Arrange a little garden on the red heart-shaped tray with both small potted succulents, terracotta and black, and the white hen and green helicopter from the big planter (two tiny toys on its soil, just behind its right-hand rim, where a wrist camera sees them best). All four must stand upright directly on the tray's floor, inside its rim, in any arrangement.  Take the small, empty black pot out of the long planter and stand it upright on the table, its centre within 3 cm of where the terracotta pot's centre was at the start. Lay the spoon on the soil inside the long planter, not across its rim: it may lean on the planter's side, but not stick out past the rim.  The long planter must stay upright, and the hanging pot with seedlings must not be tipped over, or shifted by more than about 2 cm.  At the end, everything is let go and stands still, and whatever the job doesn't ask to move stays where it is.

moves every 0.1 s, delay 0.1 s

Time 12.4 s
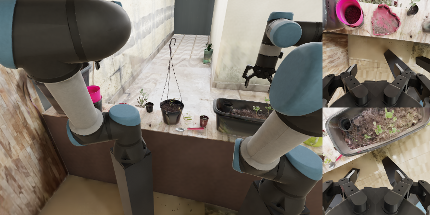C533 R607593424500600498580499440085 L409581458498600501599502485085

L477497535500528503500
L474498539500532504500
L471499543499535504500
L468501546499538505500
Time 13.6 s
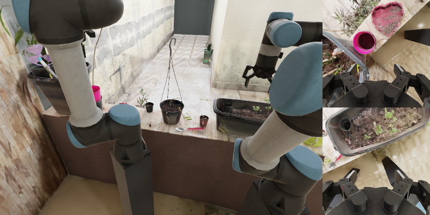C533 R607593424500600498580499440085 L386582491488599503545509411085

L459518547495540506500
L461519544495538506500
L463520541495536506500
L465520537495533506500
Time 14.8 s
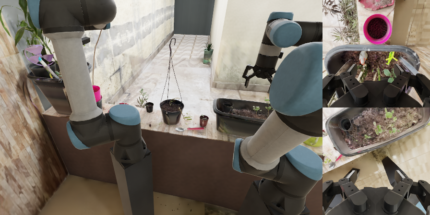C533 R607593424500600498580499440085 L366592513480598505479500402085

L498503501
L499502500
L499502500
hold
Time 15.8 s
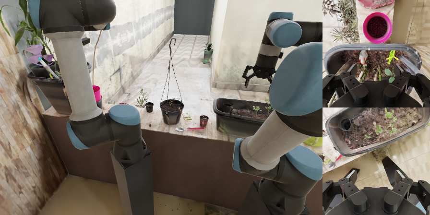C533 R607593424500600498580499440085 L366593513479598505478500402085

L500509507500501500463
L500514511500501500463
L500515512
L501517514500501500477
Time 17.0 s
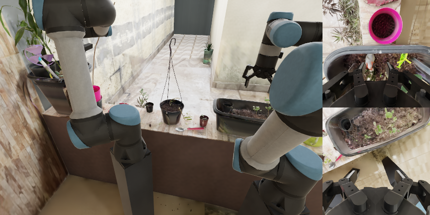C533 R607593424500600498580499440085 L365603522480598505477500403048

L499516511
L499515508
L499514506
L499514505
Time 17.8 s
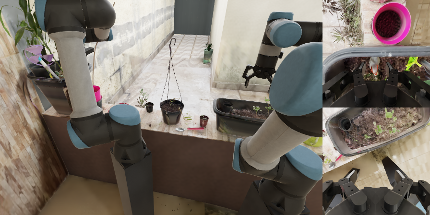C533 R607593424500600498580499440085 L364610525479598505477500403048

L499510500
L499509500
L499509500
L500508499
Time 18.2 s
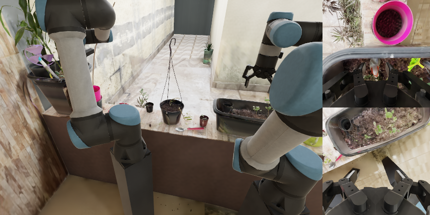C533 R607593424500600498580499440085 L364611526479598505477500403048

L500508499
L500507499
L500507499
L499506499
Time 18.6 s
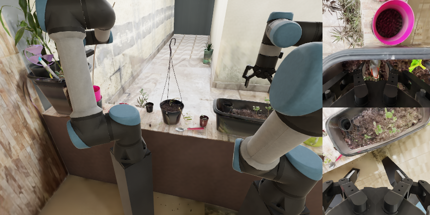C533 R607593424500600498580499440085 L364613526479598505477500403048

L499506499
L499506500
L500506500
L500506500
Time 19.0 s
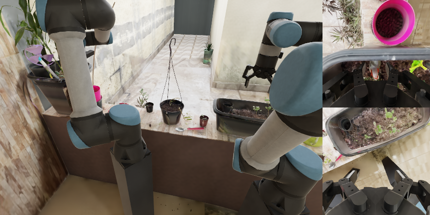C533 R607593424500600498580499440085 L364614526479598505477500403048

L500506499
L500506499
L500506499
L500506499
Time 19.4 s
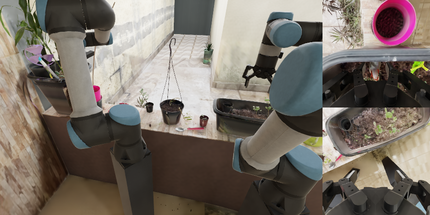C533 R607593424500600498580499440085 L363615526479598505477500403048

L500505499
L500504499
L500503499
L500502499
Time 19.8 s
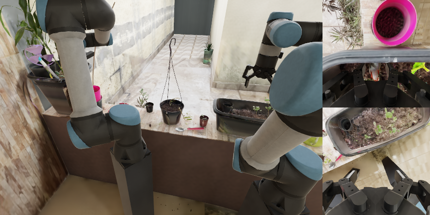C533 R607593424500600498580499440085 L363616526479598505477500403048

hold
hold
hold
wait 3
L500500501500500500460
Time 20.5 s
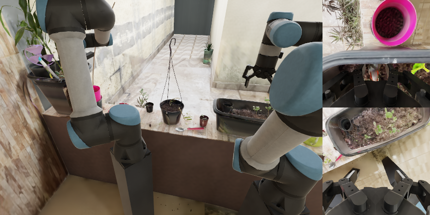C533 R607593424500600498580499440085 L363616525479598505477500403048

L500500501500500500460
L500500501500500500460
L500499500
L500499500500500500466
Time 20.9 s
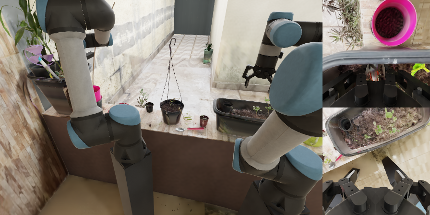C533 R607593424500600498580499440085 L363616525479598505477500403026

L500499500500500500474
L500499500500500500474
L500499500500500500474
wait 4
L500489501
L501480501
L504463501500501500490
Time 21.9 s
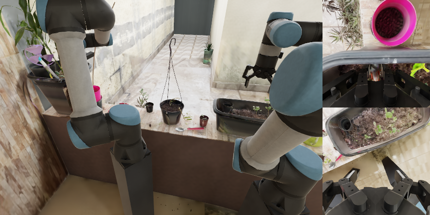C533 R607593424500600498580499440085 L363615525480598504477500403026

L507450501501502501490
L516437502501503501490
L525428502502504502490
L536425503502505502490
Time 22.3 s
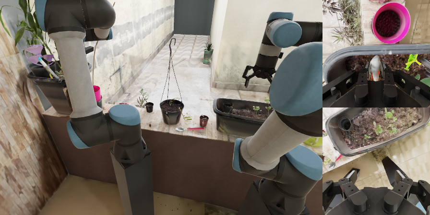C533 R607593424500600498580499440085 L365604526479598505475500403026

L545425504503505502490
L551431504503506504490
L554438504504507505490
L542455503504506504490
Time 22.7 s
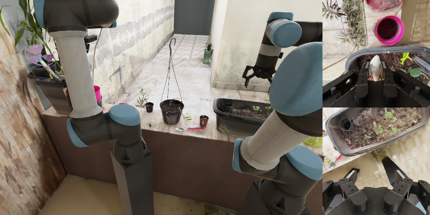C533 R607593424500600498580499440085 L376587527478597508471501404026

L529470502503504503490
L517483500502502502490
L509492500
L505496499
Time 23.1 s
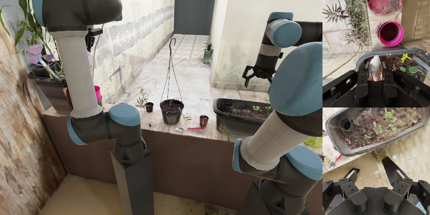C533 R607593424500600498580499440085 L383580528475596511468503405026

L503498499
hold
hold
hold
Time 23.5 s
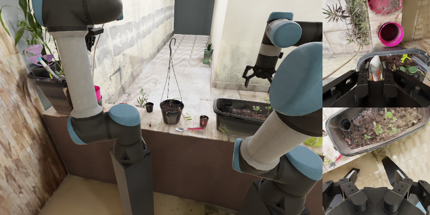C533 R607593424500600498580499440085 L384579527475596511468503405026

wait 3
L502509502
L510530505499500499490
L522562509
L537598509497499499490
L552631503496499498490
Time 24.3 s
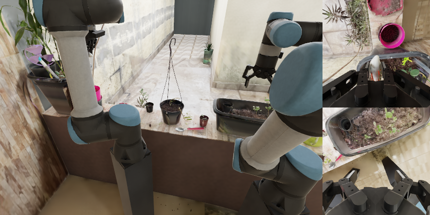C533 R607593424500600498580499440085 L387588528475596511468502405026

L545611500496499499490
L553625488496499499490
L539592488497499499490
L547607475497499499490
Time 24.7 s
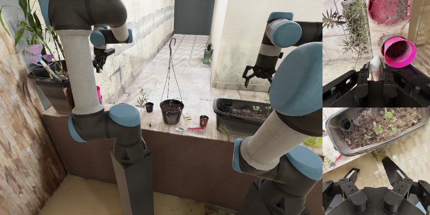C533 R607593424500600498580499440085 L399616528476597507469500405026

L552617461496499499490
L543595465497499500490
L545598453496499500490
L542591446496499500490
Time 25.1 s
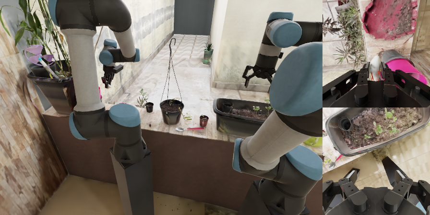C533 R607593424500600498580499440085 L410641520477597505470497405026

L538582444496499500490
L530566451497499500490
L520544465
L511527478
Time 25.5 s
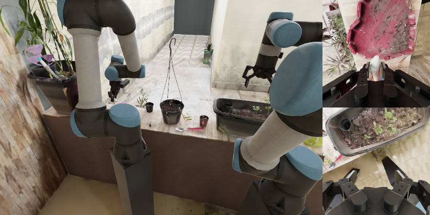C533 R607593424500600498580499440085 L418659508477597502471495405026

L506515488
L503508494
L501505498
L501503499
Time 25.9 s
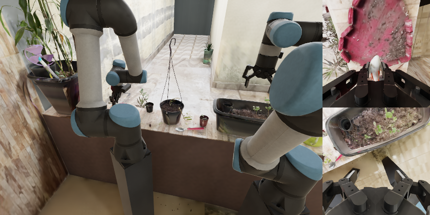C533 R607593424500600498580499440085 L420662505477597501471494405026

L500502500
hold
hold
hold
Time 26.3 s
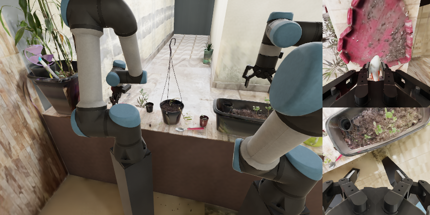C533 R607593424500600498580499440085 L420662505477597501471494405026

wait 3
L499503499502507499490
L498506498503513498490
L496509497503515497490
L495512496503515497490
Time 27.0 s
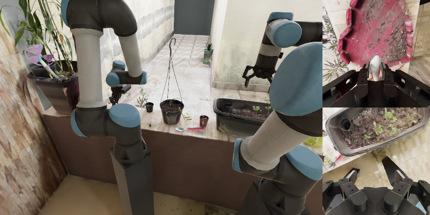C533 R607593424500600498580499440085 L419663505478597504465496406026

L495513496502512498490
L495513496502510498490
L495512497501509498490
L496511497501507498490
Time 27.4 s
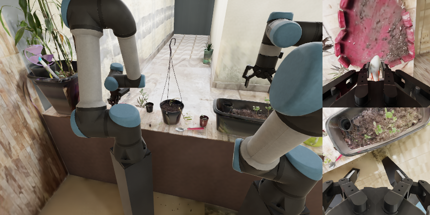C533 R607593424500600498580499440085 L418666504480598508455498411026

L496510497501506499490
L497509497501504499490
L498509498
L499508498
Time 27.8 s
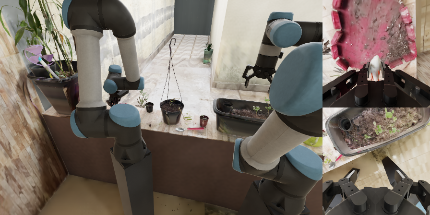C533 R607593424500600498580499440085 L417668504481598510451500413026

L500508498
L500507498
L500507498
L500506498
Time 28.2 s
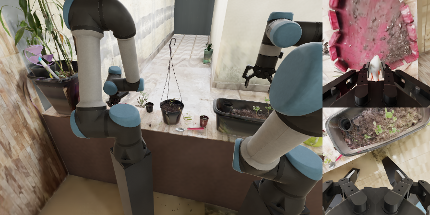C533 R607593424500600498580499440085 L417670504482598510451500413026

L500506498
L500505498
L500505498
L500505498
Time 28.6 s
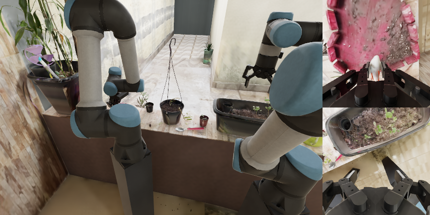C533 R607593424500600498580499440085 L417671504482598510451500413026

L500505498
L500505498
L500505498
L500505498
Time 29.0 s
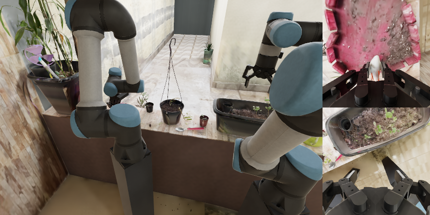C533 R607593424500600498580499440085 L417672504482598510451500413026

L500505498
L500505498
L500504499
L500503499
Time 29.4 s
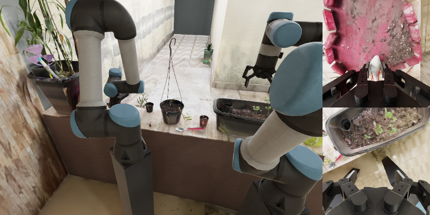C533 R607593424500600498580499440085 L417673504482598510451500413026

L500502499
hold
hold
hold
L500500499500501500518
